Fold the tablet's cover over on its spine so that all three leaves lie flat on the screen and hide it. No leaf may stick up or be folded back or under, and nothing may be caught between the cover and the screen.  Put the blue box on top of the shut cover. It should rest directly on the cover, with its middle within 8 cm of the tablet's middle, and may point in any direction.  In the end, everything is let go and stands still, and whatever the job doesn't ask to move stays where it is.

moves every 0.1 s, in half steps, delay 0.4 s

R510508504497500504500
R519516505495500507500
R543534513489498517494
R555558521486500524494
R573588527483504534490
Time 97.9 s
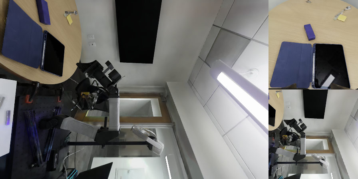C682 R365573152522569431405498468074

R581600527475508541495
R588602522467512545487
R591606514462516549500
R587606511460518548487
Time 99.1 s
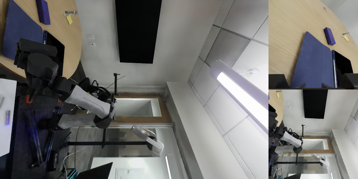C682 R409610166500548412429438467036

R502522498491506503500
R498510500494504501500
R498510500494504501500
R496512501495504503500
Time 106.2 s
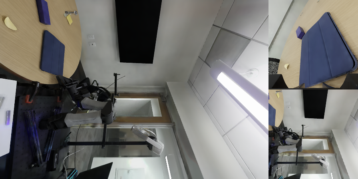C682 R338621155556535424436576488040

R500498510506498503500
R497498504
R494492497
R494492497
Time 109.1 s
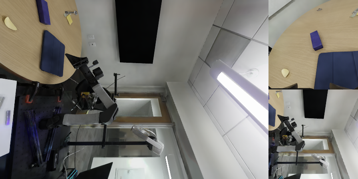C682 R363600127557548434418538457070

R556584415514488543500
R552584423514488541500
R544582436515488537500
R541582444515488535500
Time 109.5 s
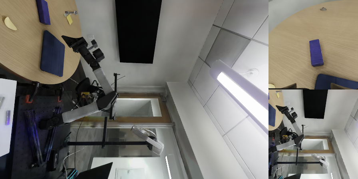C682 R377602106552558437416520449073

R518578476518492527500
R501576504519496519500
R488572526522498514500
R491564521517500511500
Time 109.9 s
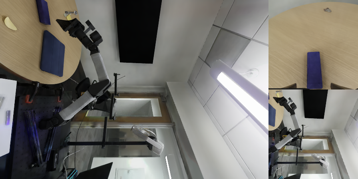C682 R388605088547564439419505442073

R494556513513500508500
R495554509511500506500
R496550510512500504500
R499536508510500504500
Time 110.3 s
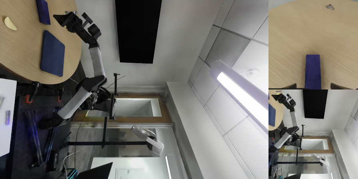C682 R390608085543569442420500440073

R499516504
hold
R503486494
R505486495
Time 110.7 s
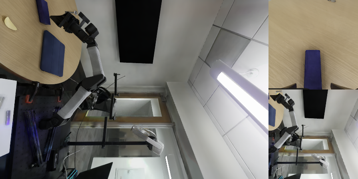C682 R389614087541573446420501440073

R503490496
R503490496
R503490496
R503490496
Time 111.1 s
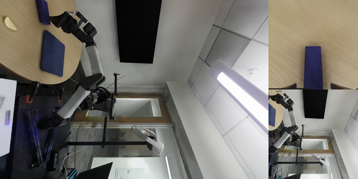C682 R389616087540575448420501440073

R503490496
R503490496
R503490496
R503490496
R503492496
R503492496
R502492498
R502492498
R502492498
R502494498
R500494500
R500494500
R498496500
R505504495
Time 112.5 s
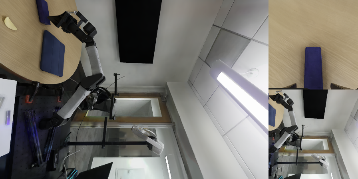C682 R389616087541574447420501440073

R510510489
R517526480498498500500
R520546477
R515572484508498501500
R507598497514500504500
R499604508517500505500
R498594510516500504500
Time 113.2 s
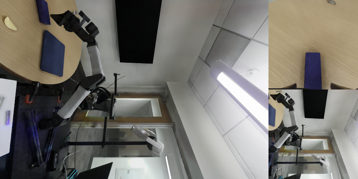C682 R391611084542571443420499440073

R499584508512500504500
R499582508512500502500
R498588510512500504500
R498596514516500504500
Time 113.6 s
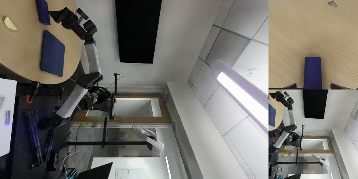C682 R393615082543570443421499439073

R495604517517500505500
R495598517517500505500
R495592519517500505500
R495586519517500505500
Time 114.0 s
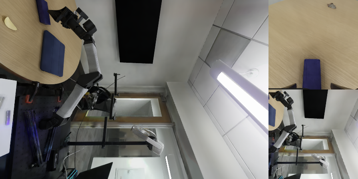C682 R394615080543569441421498439073

R495584519516500504500
R495584519516500504500
R495584521517500505500
R495574519516500504500
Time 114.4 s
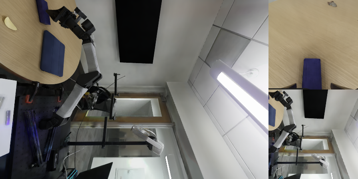C682 R394617080543569442421498439073

R496552516512500504500
R496522510506500501500
R500496502
R500486498
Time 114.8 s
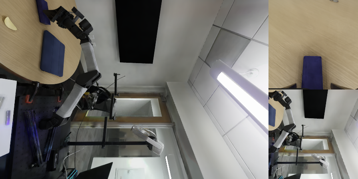C682 R393623081542571444421499439073

R500486498
R500486498
R500488498
R500488498
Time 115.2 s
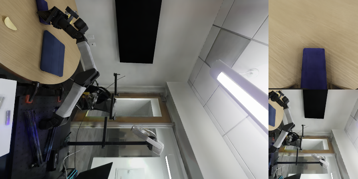C682 R393629083541574447421501439073

R500488498
R500488498
R500488498
R500488498
R500488498
R500490498
R500490498
R500490498
R500490498
R500490498
R500490498498500500495
R500490498498500500495
R500492500500500500489
R500492500500500500489
R500496500500500500489
R500496500500500500489
R500496500500500500489
R500496500500500500489
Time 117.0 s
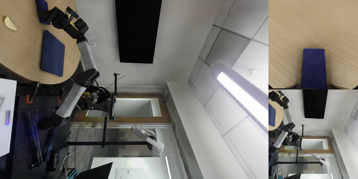C682 R393629083542574447421501439058

R500496500500500500489
R500498500500500500495
R500498500500500500489
R500498500500500500495
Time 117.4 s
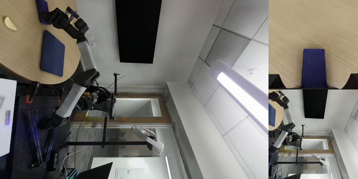C682 R393629083542574447421501439042

R500496500500500500495
R500486498498500500495
R501476496496500499505
R501452492492500497500
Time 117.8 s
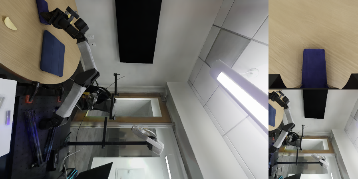C682 R393629083542574447421501439041

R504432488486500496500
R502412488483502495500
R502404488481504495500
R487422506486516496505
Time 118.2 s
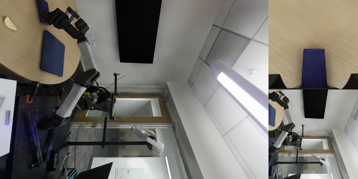C682 R393627083542574447421501439041

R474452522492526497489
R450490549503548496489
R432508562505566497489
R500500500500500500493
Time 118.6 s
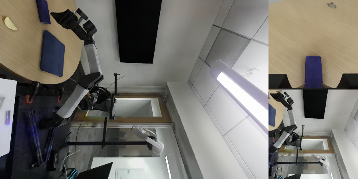C682 R393612082543568440420497440034

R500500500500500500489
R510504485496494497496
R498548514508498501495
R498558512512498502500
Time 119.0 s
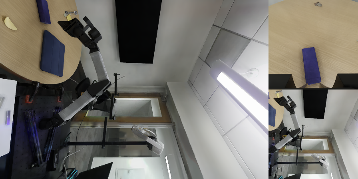C682 R386606092531570435411498455014

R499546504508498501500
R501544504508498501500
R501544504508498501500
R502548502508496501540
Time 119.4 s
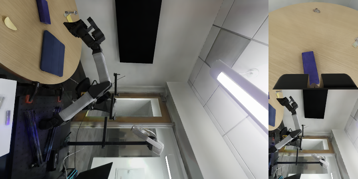C682 R386600090532567433411497455000

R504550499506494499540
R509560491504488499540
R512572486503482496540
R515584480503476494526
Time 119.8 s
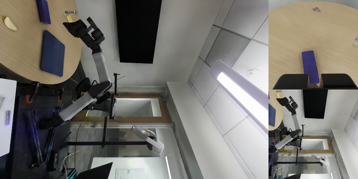C682 R386601090532567433411497454006

R518592478503472494513
R512588478501474494500
R510576475499476494500
R510546477495482495500
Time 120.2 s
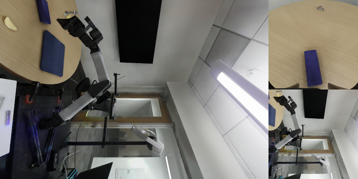C682 R388605090536567435413499450069

R507526481495488495500
R507512481492492497500
R503508482494494497500
R500512484496496499500
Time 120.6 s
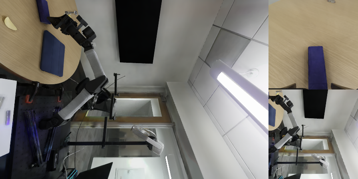C682 R390617089545568442419503441075

R498512484
R498512486
R498506488
R499500492
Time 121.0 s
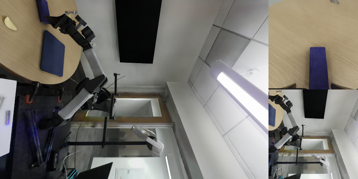C682 R391617089548567443421503438075

R501492492
R503492496
R502496498
hold
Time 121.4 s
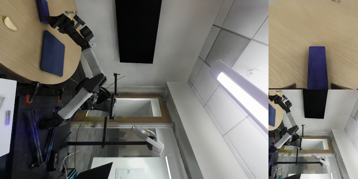C682 R391620088548567443422503437075

R499502504
hold
R499502504
hold
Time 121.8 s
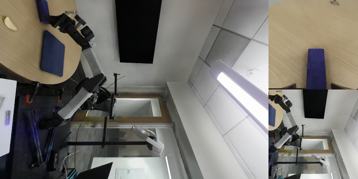C682 R391619087548566442422502437075

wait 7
R500502502
R503506494500500500500
R506510487498500500500
R510520477496502499500
R513528470
R512522472494502499500
R510520475494502499500
R507512479492502499500
R505510479492504497500
R505510481492504499500
R504516484494504499500
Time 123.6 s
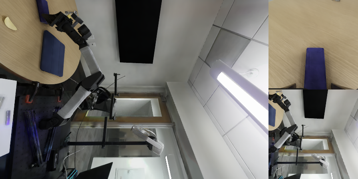C682 R391624085548567443422503437075

R504522488
R502530490
R501532494
R501530496
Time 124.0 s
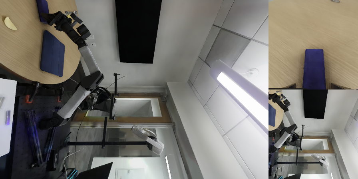C682 R392625083549565441422502437075

R498524498
R500520498
R500520498
R500520500
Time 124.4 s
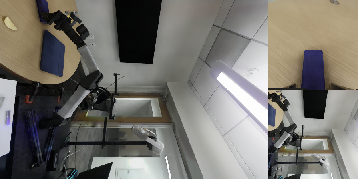C682 R392626082549564440422501437075

R498520500
R500520502
R500516502
R500510502
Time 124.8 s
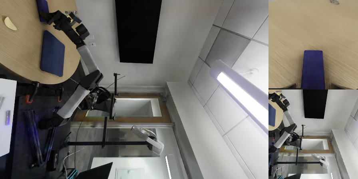C682 R392626082549563440422501437075

hold
hold
R504496501
R502496500
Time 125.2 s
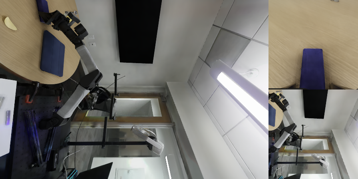C682 R392629082548564440422501438075

R502498500
hold
hold
hold
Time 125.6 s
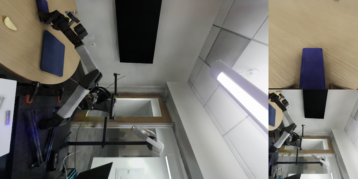C682 R392629082548564440421501438075

R500498500500498500492
R500498500500498500492
R500498500500498500484
R498498500500500500484
R498498500500500500484
R498498500500500500484
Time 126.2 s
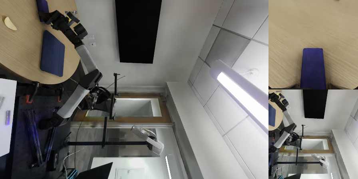C682 R392629082548564440421501438066

R498498500500500500492
R498498500500500500484
R498498500500500500492
R498498500500500500492
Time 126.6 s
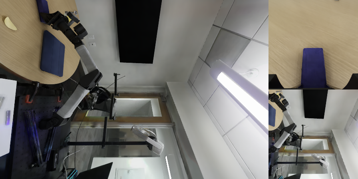C682 R392629082548564440421501438044

R498498500500500500492
hold
hold
hold
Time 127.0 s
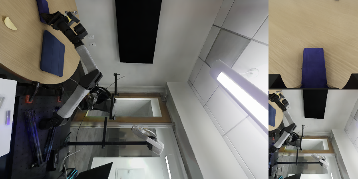C682 R392629082548564440421501438040

R500488500
R500478498496500499490
R503456494492500497490
R503434492488500496490
R504406490484500496490
R504380488479500495490
R494366497479510495490
R483364507479518495490
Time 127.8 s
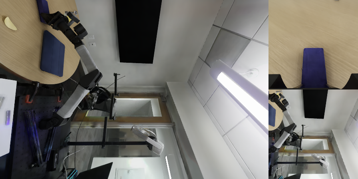C682 R392629082548564440421501438040

R463384529483538495490
R449406543487554494490
R430426562491572495490
R420434571491584495490
R411438575491592495490
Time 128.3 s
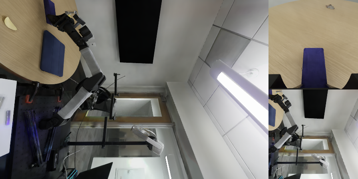C682 R390619084546561436419499442040

R406440574489594494490
R399448575487590494490
R394460581487588494490
R398474581488580496490
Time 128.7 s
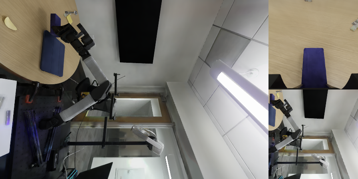C682 R379616098522565427405498470040

R405484578490574496490
R421500567492560497490
R435512557494550497490
R458524538494534497490
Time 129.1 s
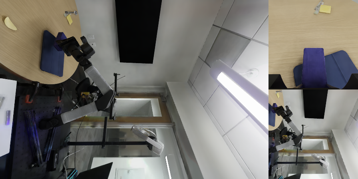C682 R365614113490566426401496511040

R471530520492524497490
R483526503488516496490
R492526489486510496490
R494528489488508496490
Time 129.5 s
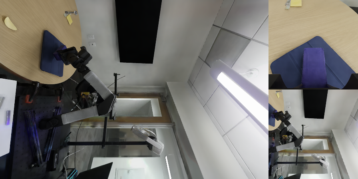C682 R355619124470566431407496536040

R495532493490506496490
R493530503492506499490
R494538513496504499490
R494542523
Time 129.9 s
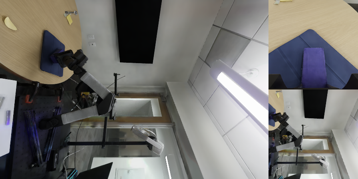C682 R353624127466566433409496542040

R495546532
R493546533510502498490
R493546535519502497490
R494548538530500492490
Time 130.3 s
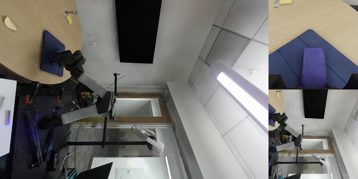C682 R352626126466562429410500544040

R498548538536500489490
R496548538536500491490
R498548538531498495490
R500546538527498496490
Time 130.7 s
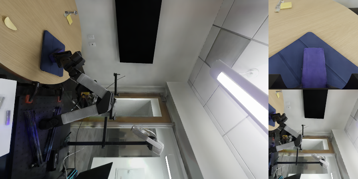C682 R352626125465559427411502545040

R498544538525498498490
R498544538525498498490
R498544538525498498490
R498544538523498497490
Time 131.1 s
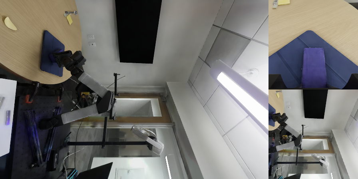C682 R352626125466563430411502545040

R498544538523498497490
R499526522512498500490
R499510504502500500490
R499508504502500500520
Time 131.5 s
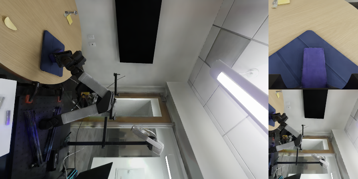C682 R352626125466564431411502545040

R501504504502500500520
R501502504502498498527
R499498506504500501510
R497490508504500501508
R494482511
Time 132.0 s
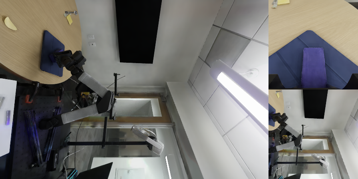C682 R352627125466564431411502545052

R497458518
R500434524
R510410540
R522384542494502499500
